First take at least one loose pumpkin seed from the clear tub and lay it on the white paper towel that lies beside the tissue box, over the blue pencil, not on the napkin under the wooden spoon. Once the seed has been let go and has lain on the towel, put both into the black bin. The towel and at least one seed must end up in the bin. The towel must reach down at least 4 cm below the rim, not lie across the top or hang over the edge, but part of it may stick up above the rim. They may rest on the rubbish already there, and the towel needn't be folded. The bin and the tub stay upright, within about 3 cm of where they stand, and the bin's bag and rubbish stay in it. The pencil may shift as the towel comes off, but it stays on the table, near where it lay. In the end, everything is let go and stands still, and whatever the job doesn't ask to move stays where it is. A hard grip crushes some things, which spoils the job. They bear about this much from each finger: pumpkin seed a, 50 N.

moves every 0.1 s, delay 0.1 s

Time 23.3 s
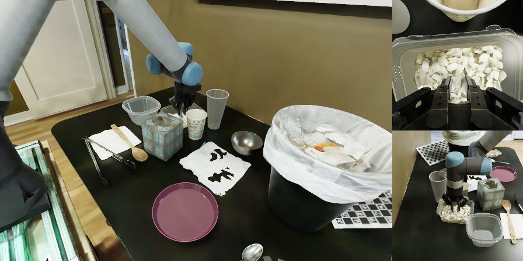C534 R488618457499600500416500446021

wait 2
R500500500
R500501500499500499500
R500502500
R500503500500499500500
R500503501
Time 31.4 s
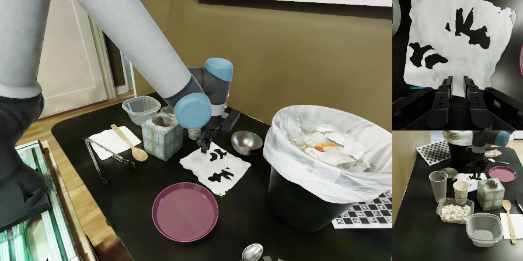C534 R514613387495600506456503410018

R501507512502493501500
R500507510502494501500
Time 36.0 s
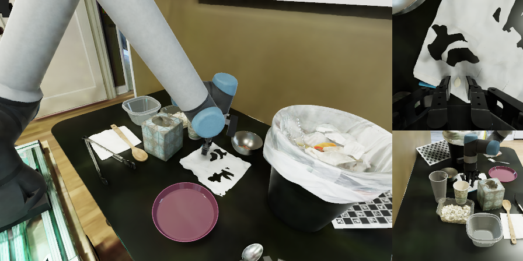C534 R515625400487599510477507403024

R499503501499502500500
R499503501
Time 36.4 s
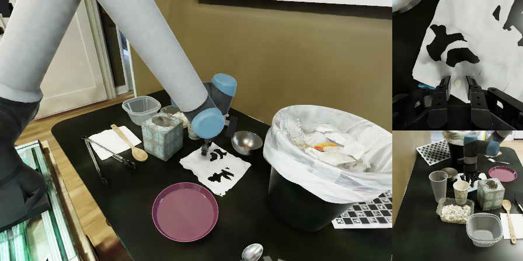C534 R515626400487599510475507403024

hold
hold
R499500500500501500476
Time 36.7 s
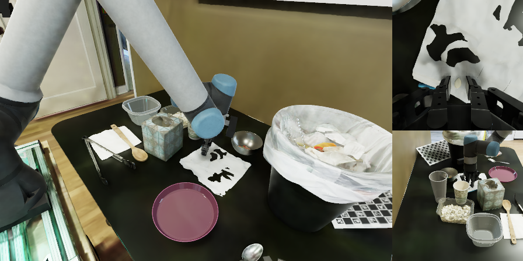C534 R515626400487599510475506403024

R499500500500501500476
R499500500500500500477
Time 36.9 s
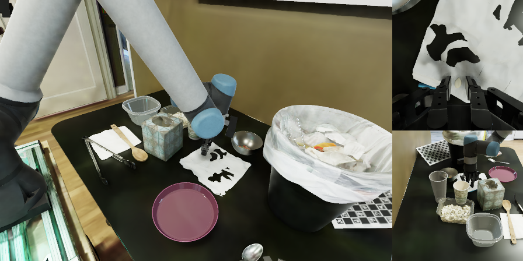C534 R514626400487599510474506404016

R500500500500500500490
R500500500500500500490
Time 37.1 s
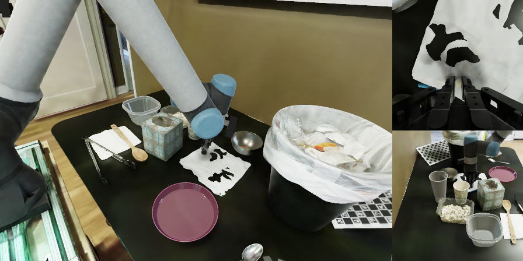C534 R514626400487599510474506404010

R500499500500500500490
hold
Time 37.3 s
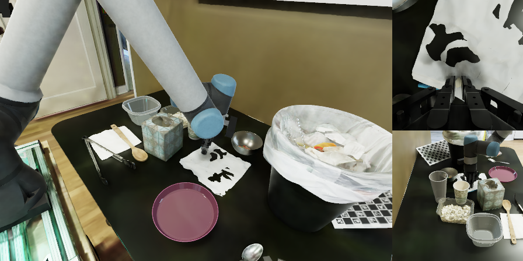C534 R514626400487599510474506404010

hold
hold
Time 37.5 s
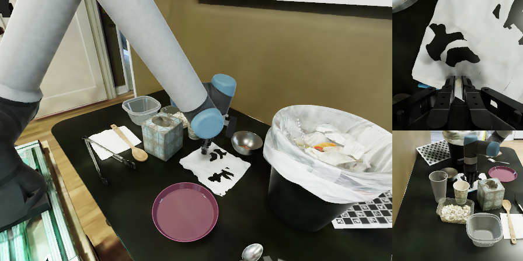C534 R514626400487599510474506404010

hold
R500495500
R501491500
R501492500
R501496500
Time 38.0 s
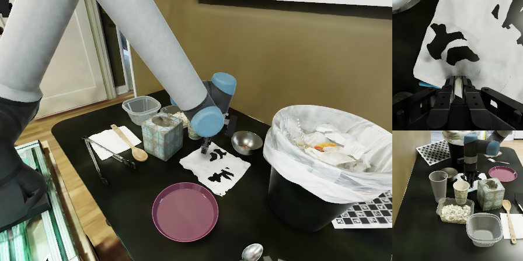C534 R514625400487599510474506404010

hold
hold
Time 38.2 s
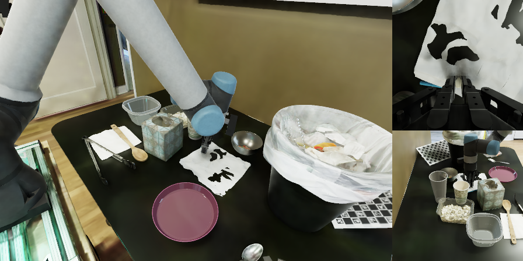C534 R514625400487599510474506404010

R503496478498508498490
R504490429493525494490
R500484386488541491490
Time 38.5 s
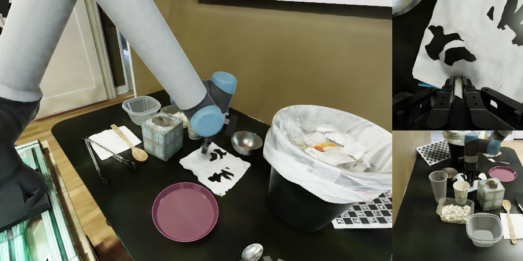C534 R515624395489599509469505405010

R495485392489539491490
R495491442494522495490
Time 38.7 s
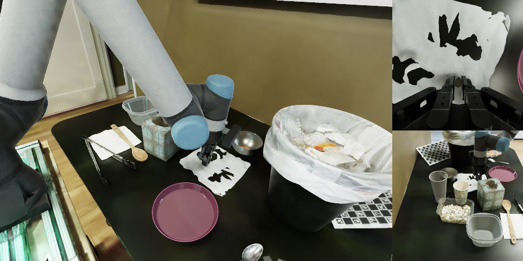C534 R515621374497600503446501416010

R498497483498507498490
hold
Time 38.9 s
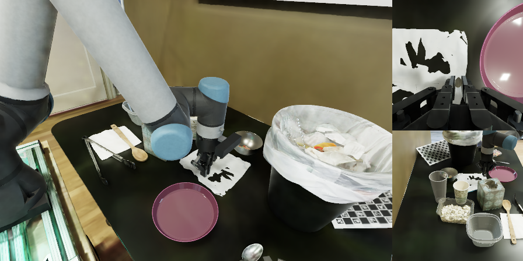C534 R514620365500600500436500423010

hold
hold
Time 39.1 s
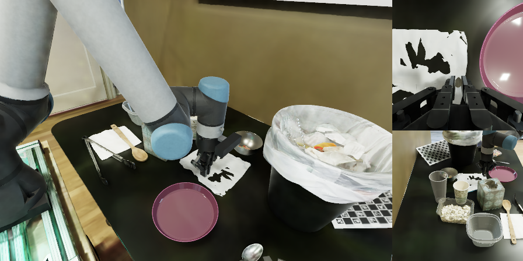C534 R514620365500600500436500423010

hold
R500507499
R501520496500499500490
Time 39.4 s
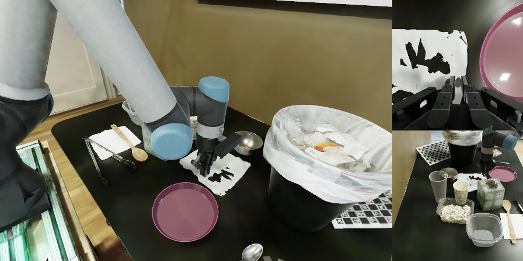C534 R514620365500600500436500423010

R500527495
R499519496
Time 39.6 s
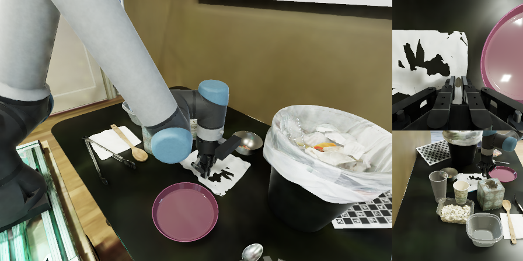C534 R514623364500600500436500423010

R498508498
R499502499
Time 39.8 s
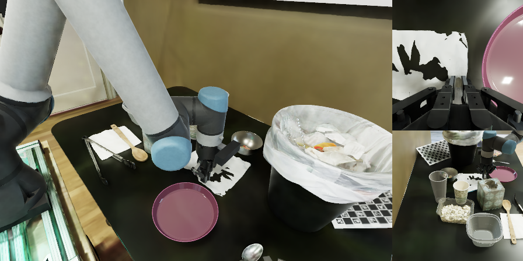C534 R514626364500600500436500423010

R499502499
R499502499
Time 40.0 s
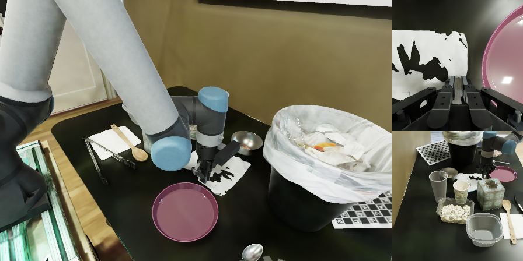C534 R514626364500600500436500423010

R499502499
R499502500
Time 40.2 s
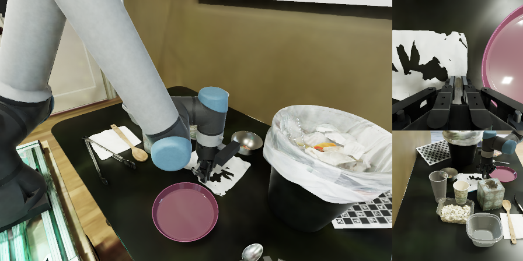C534 R514626364500600500436500423010

R499502500
hold
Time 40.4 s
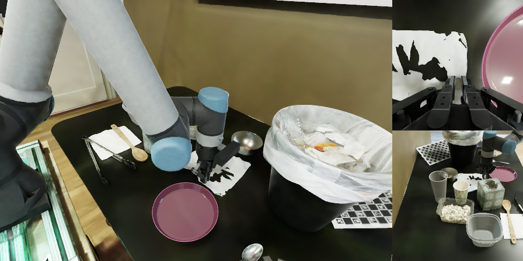C534 R514626364500600500436500423010

hold
hold
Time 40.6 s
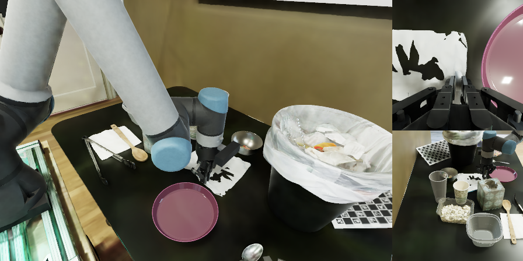C534 R514626364500600500436500423010

hold
R500498500500500500514
R500496500500500500512
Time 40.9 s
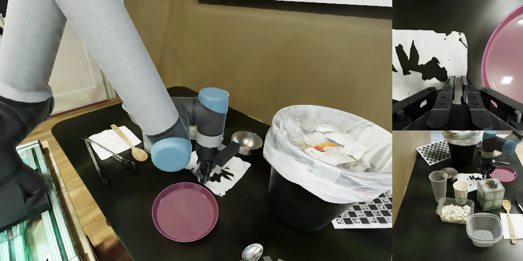C534 R514626364500600500436500423010

R500496500500500500512
R500497500
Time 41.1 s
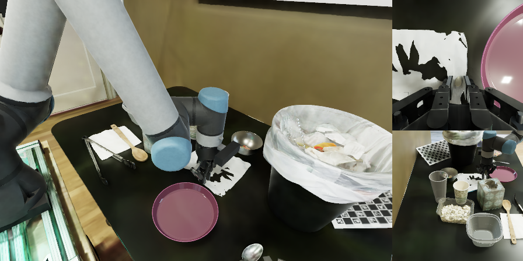C534 R514626364500600500436499423020

R501498500
R501498500
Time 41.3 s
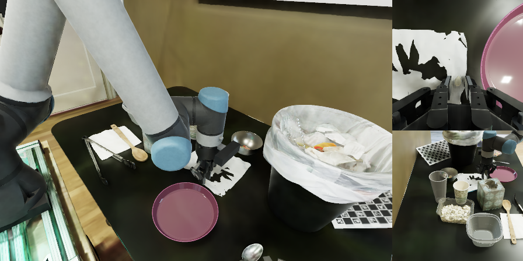C534 R514626364499600500436499423022

R501498500
R501498500
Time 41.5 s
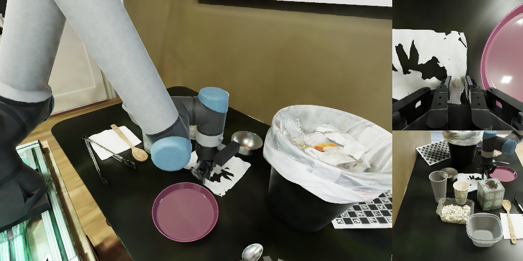C534 R514626364499600500436499423022

hold
hold
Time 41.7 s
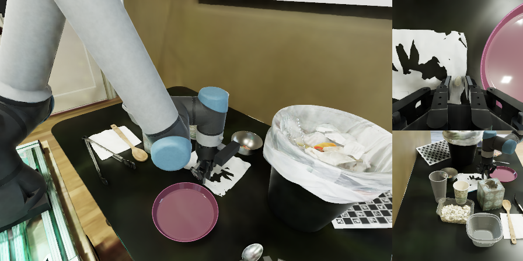C534 R514626364500600500436499423022

hold
hold
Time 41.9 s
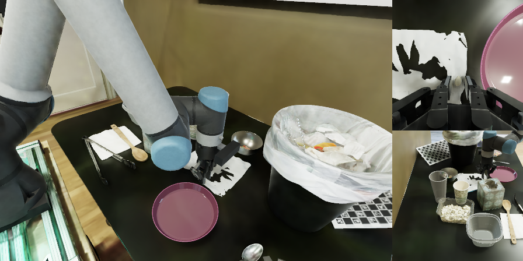C534 R514626364500600500436500423022

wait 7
R500501500
R500502500
R500503500
R499504501
R499504501
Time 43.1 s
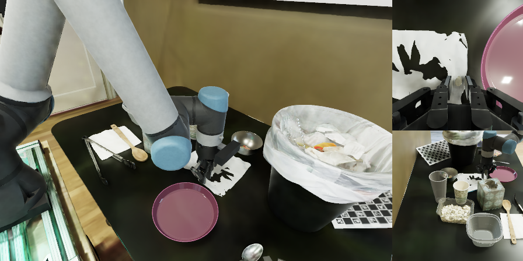C534 R514626364500600500436500423022

R498505501
R498505500
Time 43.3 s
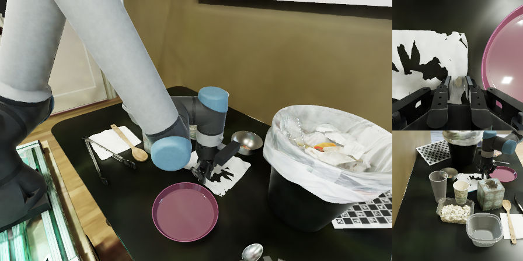C534 R514626364500600500436500423022

R498506501
R498505501
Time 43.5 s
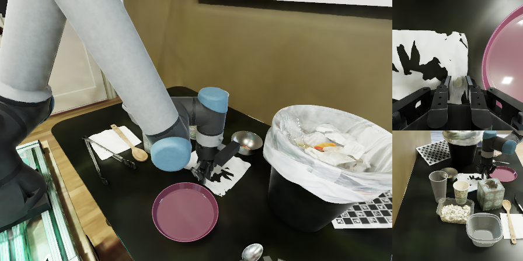C534 R514626364500600500436500423022

R498505501
R498503500
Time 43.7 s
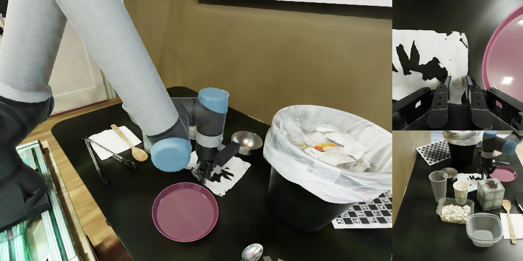C534 R514627364500600500436500423022

R498503500
R498503500
R499503501
R499502500
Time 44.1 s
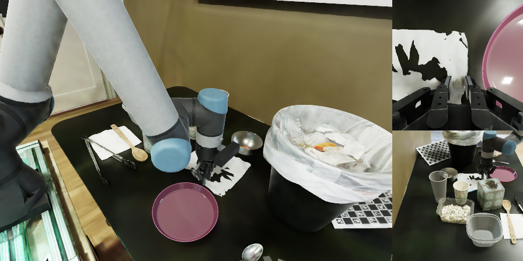C534 R514627364500600500436500423022

hold
hold
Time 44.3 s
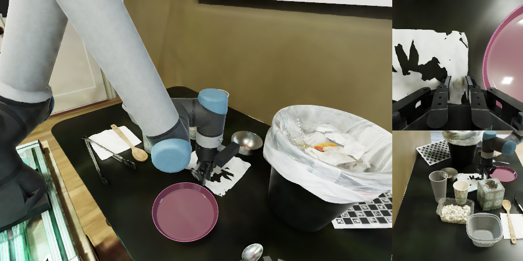C534 R514627364500600500436500423022

R500501500500500500478
R500500500500500500478
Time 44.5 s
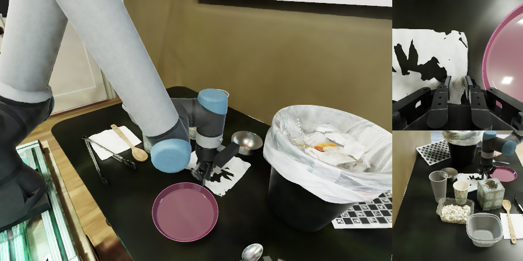C534 R514627364500600500436500423021

R500500500500500500479
R500500500500500500490
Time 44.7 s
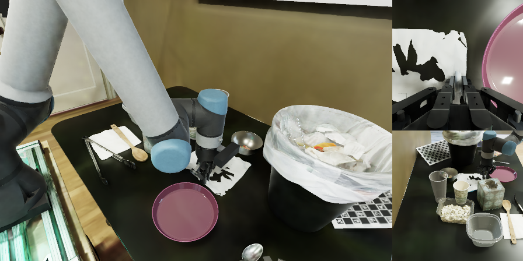C534 R514627364500600500436500423010

R500500500500500500490
R500500500500500500490
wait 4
R500496500
R500492500
R500492500
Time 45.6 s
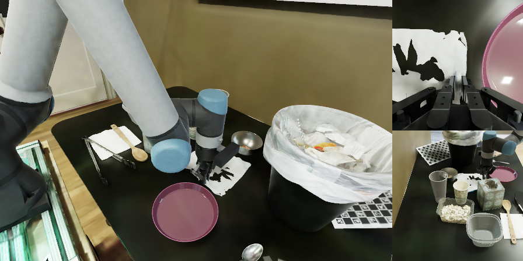C534 R514627364500600500436500423010

R500495500
R501498500
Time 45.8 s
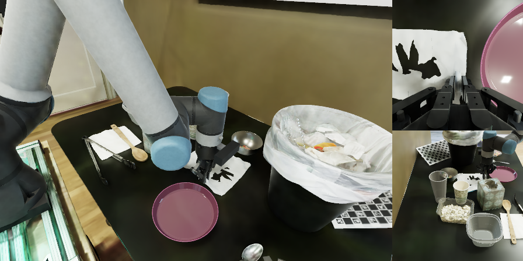C534 R514626364499600500436499423010

R501498500
R501498501
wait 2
R503495501
R511484504500503498490
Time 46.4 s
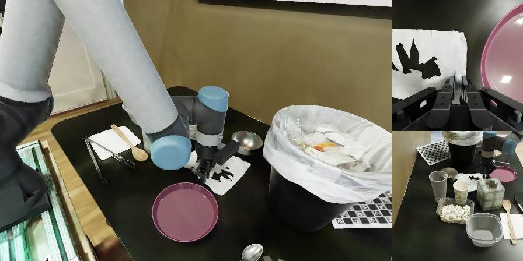C534 R514625364500600500436499423010

R523466508500507497490
R533445514501511496490
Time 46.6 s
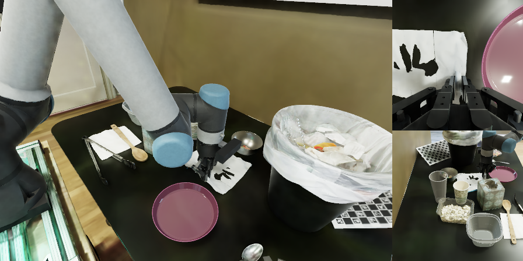C534 R516622365500600500435500424010

R538425518501514495490
R537408521501516494490
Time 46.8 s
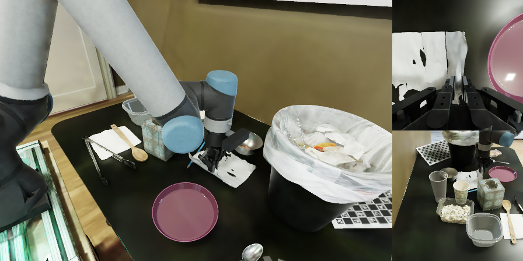C534 R522612367503600500429502429010

R532393523501517493490
R523381524502518493490
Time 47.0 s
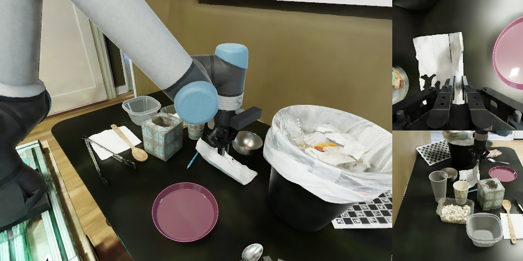C534 R528595371506600500423505437010

R512375524503518493490
R500374522504518494490
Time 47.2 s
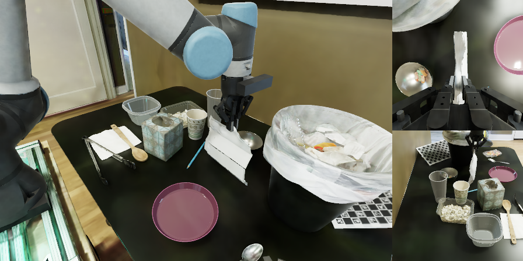C534 R532574375511599500416509446010

R489379519504516494490
R481390515504515494490
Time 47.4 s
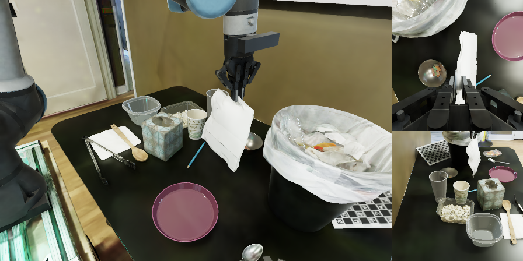C534 R532552379514599501411513456010

R477407511503513495490
R478430507503510496490
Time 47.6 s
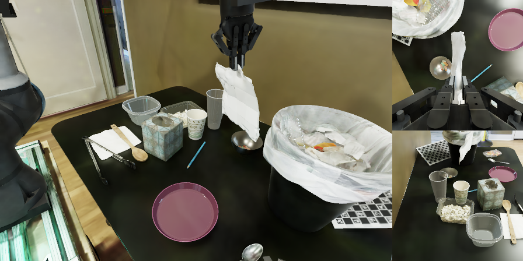C534 R528532381518598502408517464010

R485456504502506498490
R493480502
